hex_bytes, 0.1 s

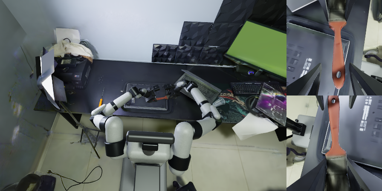R 217 1061 637, -50 84 -20, -19 12 97, 36. L 107 1058 619, 68 73 7, 20 -10 -97, 49. Camera 1191, 1 85 52, 100 -1 0

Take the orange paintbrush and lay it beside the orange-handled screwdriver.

800800800800800800FFF803802802800800800731
